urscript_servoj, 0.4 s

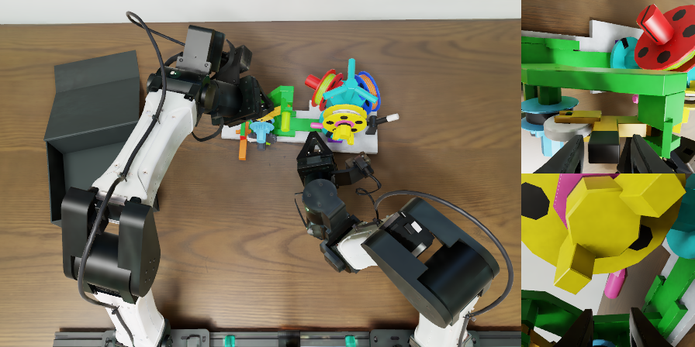R joints 41 113 32 67 38 85, 390 -54 118, 98 2 -18, -17 -26 -95, 22. L joints -15 111 91 -43 34 -23, 428 47 178, 24 -62 -74, -6 -77 63, 28. Camera 42 40 915, 33 2 -94, 0 -100 -2
servoj([0.7196, 1.9650, 0.5605, 1.1665, 0.6710, 1.4796]) # right
rq_move(193) # right
servoj([-0.2580, 1.9326, 1.5879, -0.7519, 0.5897, -0.4086]) # left
rq_move(177) # left

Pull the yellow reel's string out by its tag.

servoj([0.7078, 1.9783, 0.5788, 1.1639, 0.6585, 1.4747]) # right
rq_move(191) # right
servoj([-0.2574, 1.9319, 1.5856, -0.7468, 0.5914, -0.4133]) # left
rq_move(255) # left
